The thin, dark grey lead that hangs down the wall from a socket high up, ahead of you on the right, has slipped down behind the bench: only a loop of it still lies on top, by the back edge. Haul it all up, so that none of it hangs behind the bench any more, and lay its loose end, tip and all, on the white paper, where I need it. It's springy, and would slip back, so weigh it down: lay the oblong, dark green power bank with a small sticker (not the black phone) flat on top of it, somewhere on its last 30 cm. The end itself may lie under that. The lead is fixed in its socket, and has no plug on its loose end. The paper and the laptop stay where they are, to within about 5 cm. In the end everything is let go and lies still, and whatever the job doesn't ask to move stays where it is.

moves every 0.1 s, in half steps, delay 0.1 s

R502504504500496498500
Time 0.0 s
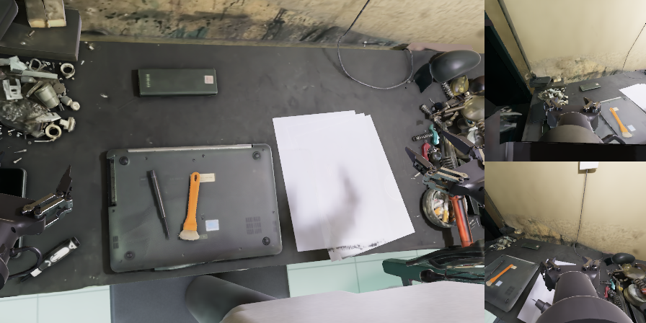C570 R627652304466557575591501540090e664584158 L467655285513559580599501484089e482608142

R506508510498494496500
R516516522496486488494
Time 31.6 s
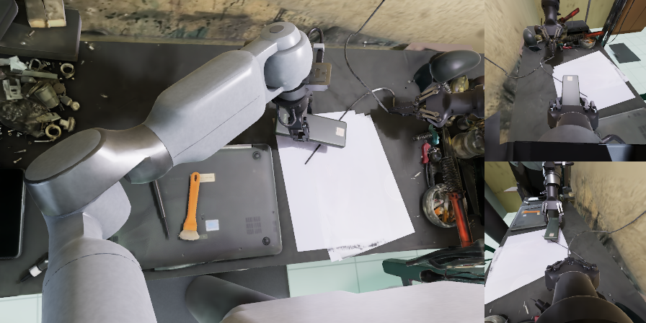C570 R639697332429570507510501599003e687575266 L595700318556583491486498401061e488631268

L556506492
L546514494500502500490
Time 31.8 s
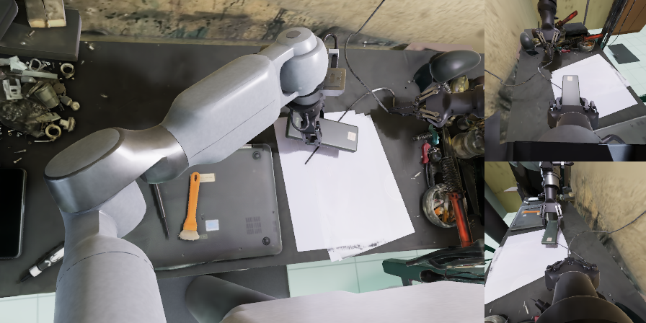C570 R639697332429570507510501599003e687575266 L601700317556582490485498401061e493631268

L534512494
L520514502
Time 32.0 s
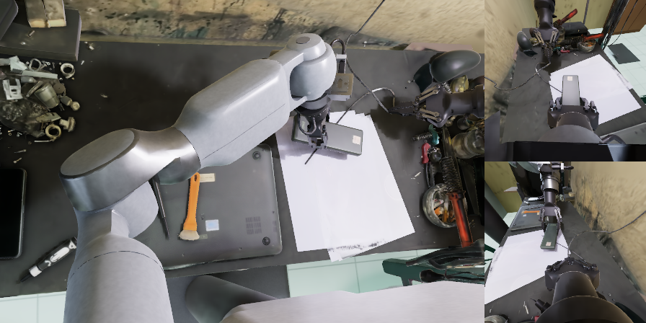C570 R639697332429570507510501599003e687575266 L605702315556582489484498401061e496631268

L510518506
L508518504e504494508
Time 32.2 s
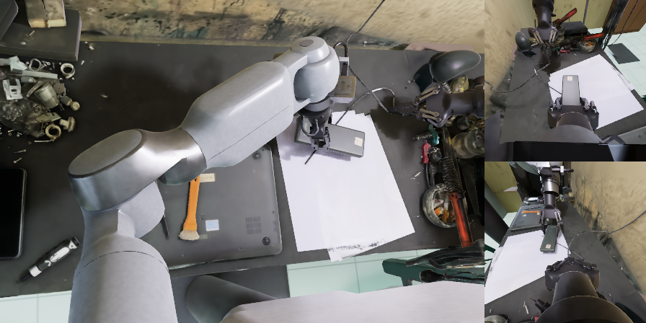C570 R639697332429570507510501599003e687575266 L606705315555583489484498401061e498632269

L510510504e502492512
L506506508
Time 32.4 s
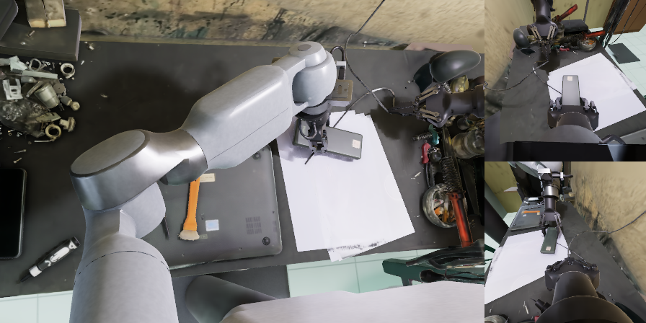C570 R639697332429570507510501599003e687575266 L606707315555583489484497401061e498632269

L506504510
L506502506
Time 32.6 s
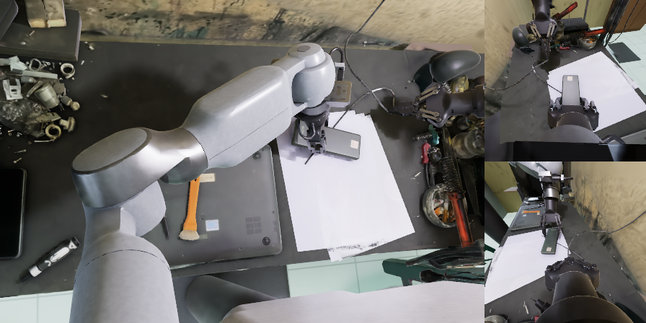C570 R639697332429570507510501599003e687575266 L606709315555583489484498401061e498631269

L508502504
L506502504
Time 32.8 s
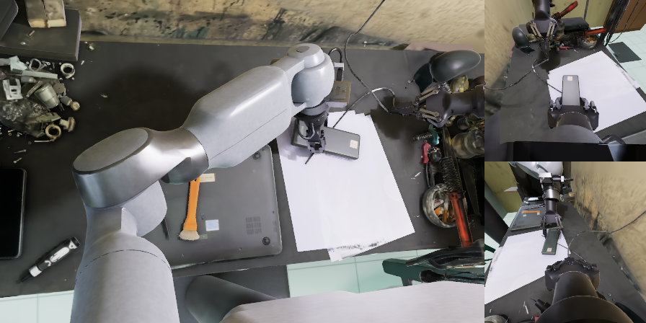C570 R639697332429570507510501599003e687575266 L606709315555583489484498401061e499631269

L506502504e498490510
L504504504e496490512
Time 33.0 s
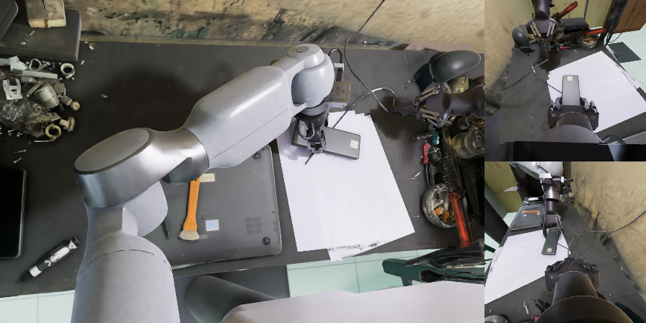C570 R639697332429570507510501599003e687575266 L607709315556582489484498401061e499631269

L498504504
L498502504
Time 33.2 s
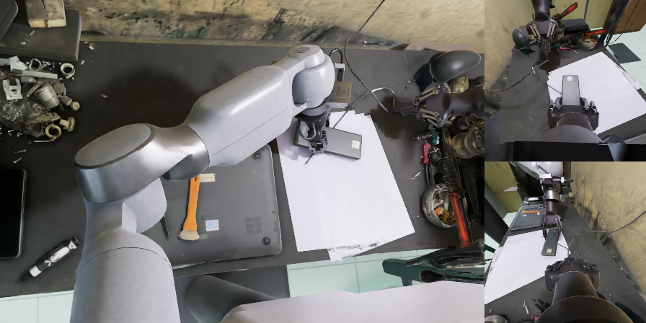C570 R639697332429570507510501599003e687575266 L608709315556582489484498401061e499630270

L498502504
L498502504
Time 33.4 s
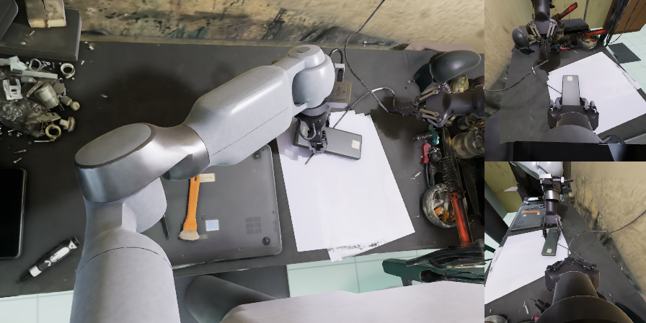C570 R639697332429570507510501599003e687575266 L608709315556582489484498401061e498630270

L498502504
L498502504
L498502504
L498502504
L498502504500500500519
L498500504500500500519
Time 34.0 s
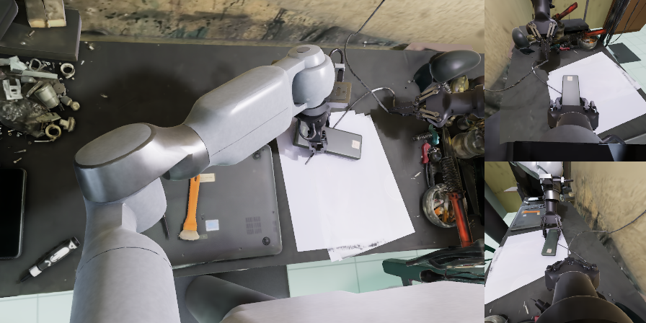C570 R639697332429570507510501599003e687575266 L608710315556582489484498401063e498630270

R500500500500498498514 L498498506500498500516
R500500500500498498505 L500492508502498500505
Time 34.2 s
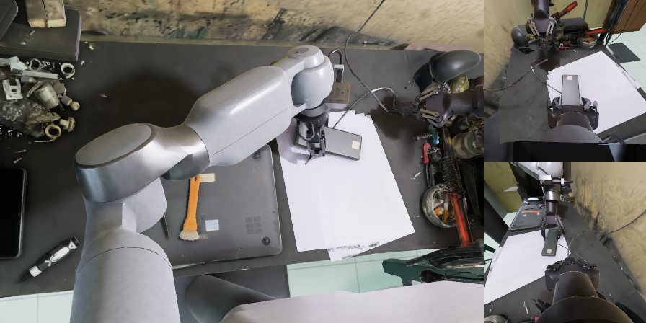C570 R639697332429570506510501600004e687575266 L607710315556582489484498401077e498630270

R500498502500500500512 L500490506
R500498500500500500508 L500490504
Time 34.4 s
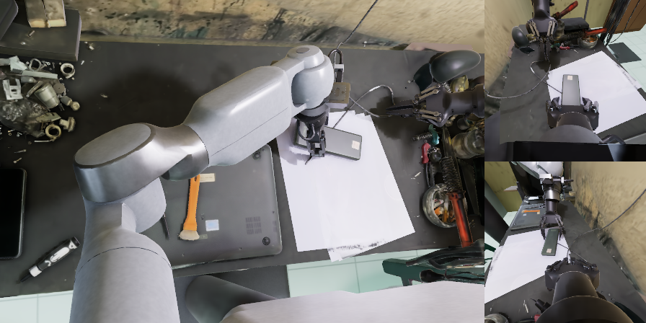C570 R639697332429570506510501600009e687575266 L607710315556582489484498401079e498630270

R510490498500500500517 L494476506e484484516
R520480496500500500512 L490462506e476480520
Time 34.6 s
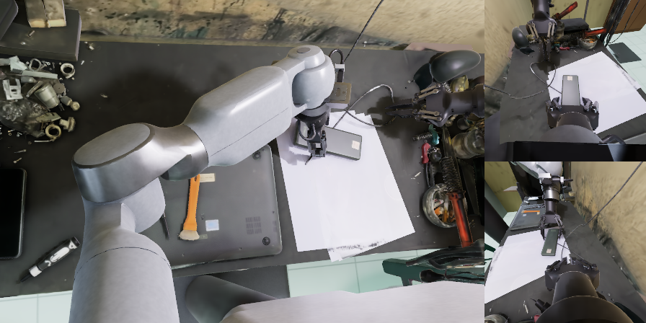C570 R639696332429570506509501600019e688574265 L607708315556582489484498401079e497629271

R534460498500500500514 L482444512
R542442500502500500509 L478432506
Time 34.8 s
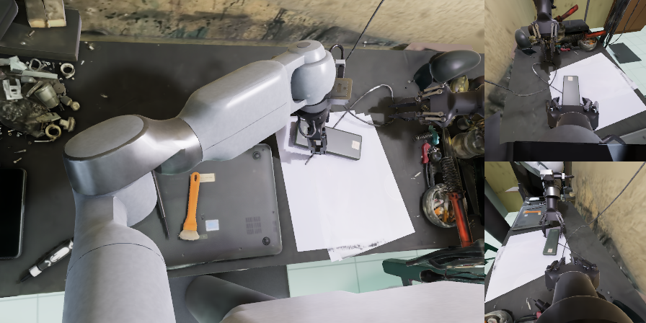C570 R642693331429570505508502600028e689573263 L605704316555583490484498401079e494627273

R546424504502502500513e526480446 L458428512
R546412502502502500510e526478440 L442430516
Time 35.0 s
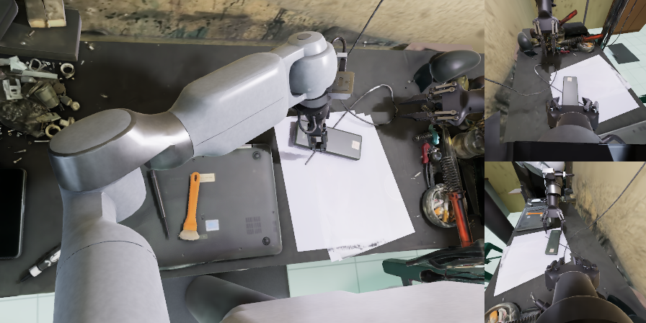C570 R646687331429571504508502600035e691571259 L601697316556582489484498401079e489625274

R532434506504504500509 L444446516
R520464504502502500505 L462460512
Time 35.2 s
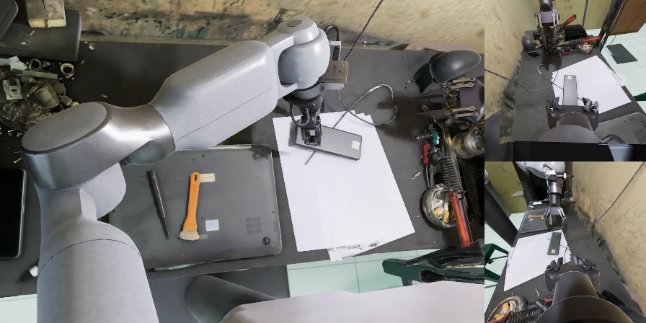C570 R649681331429570505509501600040e692570256 L596693318555583490485498401079e485624274

R508480500 L474472506
R508484504 L476478506
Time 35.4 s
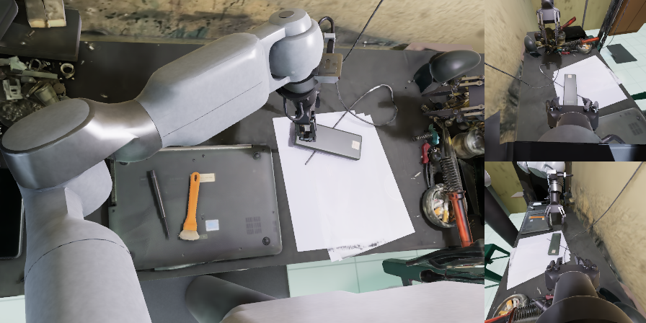C570 R650678331429570505509501600043e693569254 L592690318556582490484498401079e481622274

R510488504 L480480506
R508490502 L486482506
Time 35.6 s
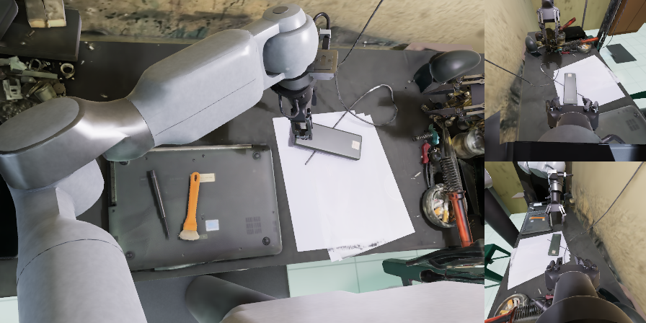C570 R650677331429570505508501600044e693569253 L590689319556582490484498401079e479622274

R506494502 L490486506e484484508
R504496502 L490488504e486484508
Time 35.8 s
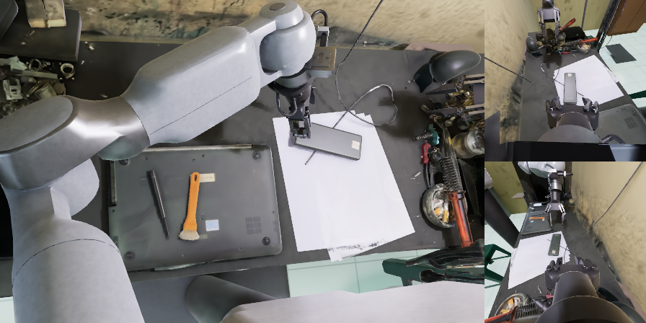C570 R651676331429570506509501600044e693569253 L589687319556582490484498401079e477621274

L488490504
L490490504
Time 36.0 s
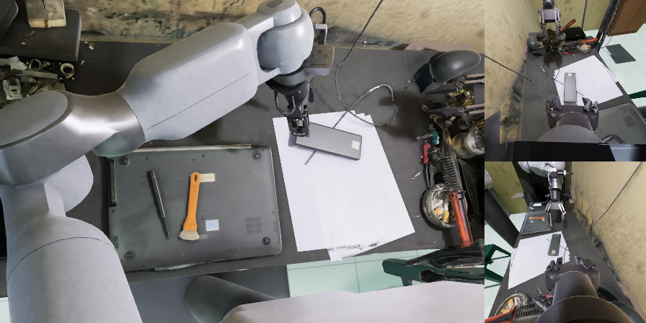C570 R651676331429570506509501600044e693569253 L587687319556582490484499401079e476619275

L492488504
L492490504
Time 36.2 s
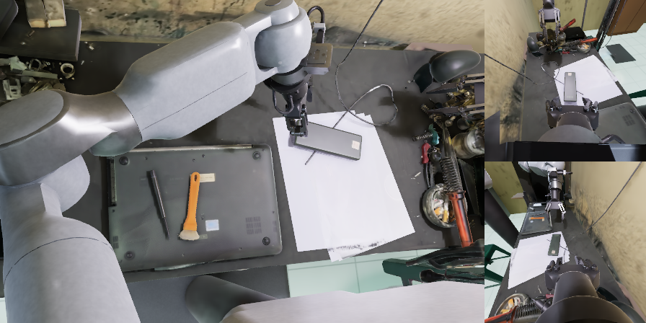C570 R651676331429570506509501600044e694569253 L586686319556582490484498401079e475619275

L496492502
L500494502
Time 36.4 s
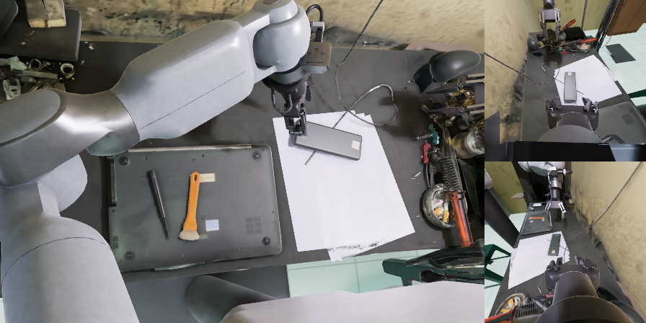C570 R651676331429570506509501600044e694569253 L586686319556583490484499401079e475619275

L502494502
L502494502
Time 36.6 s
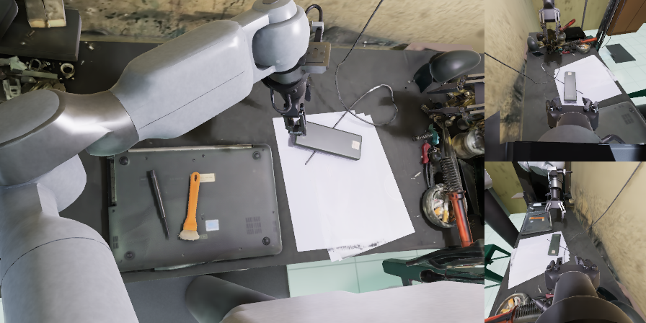C570 R651676331429570506509501600044e694569253 L586686319556582490484499401079e475619275

L502494502
L500496502
hold
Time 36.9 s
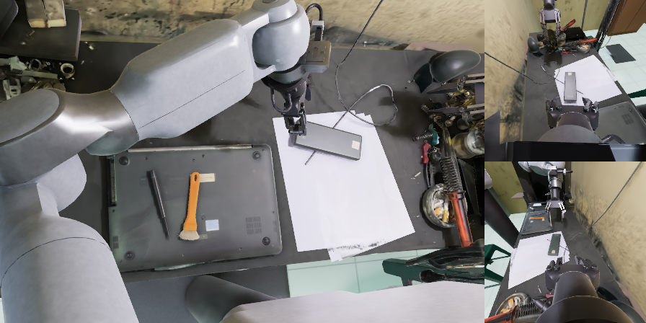C570 R651676331429570506509501600044e694569253 L586685320556582490484499401079e475619275

hold
hold
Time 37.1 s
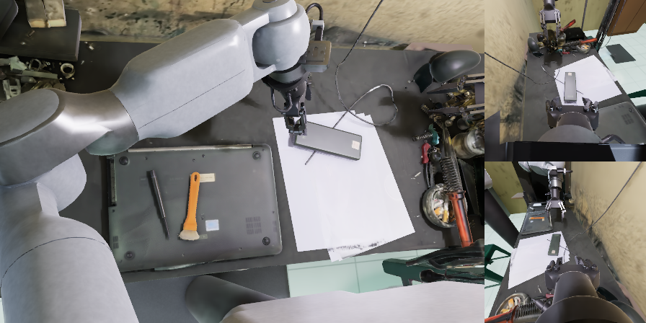C570 R651676331429570506509501600044e694569253 L586685320556582490484499401079e474619275

hold
hold
